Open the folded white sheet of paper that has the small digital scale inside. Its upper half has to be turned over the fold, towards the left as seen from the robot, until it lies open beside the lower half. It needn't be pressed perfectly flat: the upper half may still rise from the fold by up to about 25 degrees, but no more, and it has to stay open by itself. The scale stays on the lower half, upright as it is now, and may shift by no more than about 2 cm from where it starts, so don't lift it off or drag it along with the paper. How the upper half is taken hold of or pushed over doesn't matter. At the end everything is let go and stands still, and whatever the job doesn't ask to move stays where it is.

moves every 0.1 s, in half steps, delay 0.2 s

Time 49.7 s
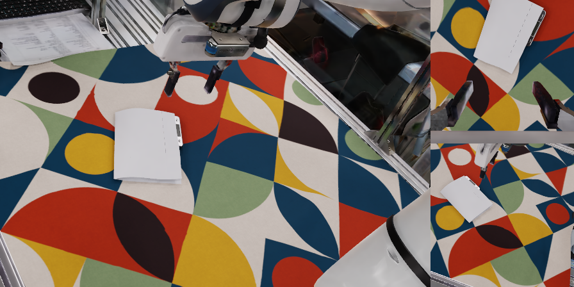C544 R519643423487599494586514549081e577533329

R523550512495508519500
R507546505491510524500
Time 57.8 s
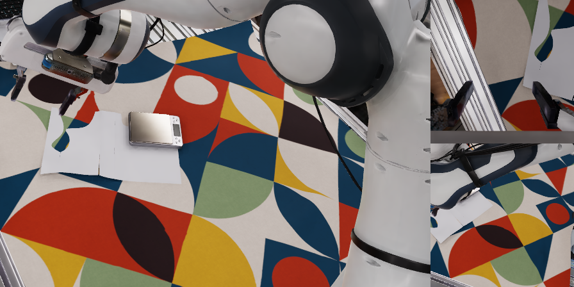C544 R451663419463593492591537520081e544550348

hold
hold
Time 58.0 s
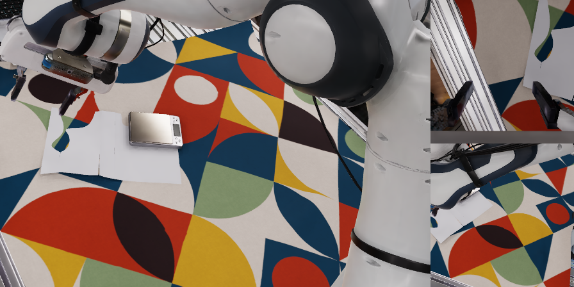C544 R451664419463593492591537520081e544550348

hold
hold
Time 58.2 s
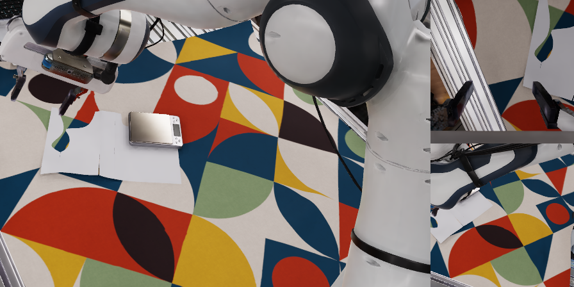C544 R451664419463593492591537520081e544550348

done
